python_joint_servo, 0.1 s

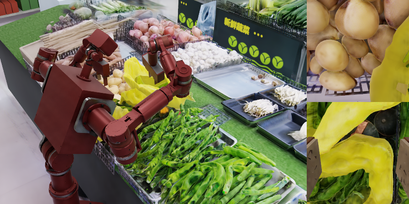R joints 42 95 17 -65 86 83 75, 449 31 343, 29 36 -89, 0 -93 -38, 45. L joints -1 65 -58 -113 -77 139 -67, 339 406 186, 2 -1 -100, -2 -100 1, 74. Camera -503 -1267 1295, 49 67 -56, 81 -59 0
right.servo_j([0.738, 1.662, 0.290, -1.126, 1.502, 1.456, 1.311])
right.gripper.move(0.045)
left.servo_j([-0.014, 1.138, -1.015, -1.972, -1.338, 2.420, -1.172])
left.gripper.move(0.074)

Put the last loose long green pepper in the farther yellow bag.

right.servo_j([0.745, 1.659, 0.293, -1.125, 1.509, 1.468, 1.301])
right.gripper.move(0.044)
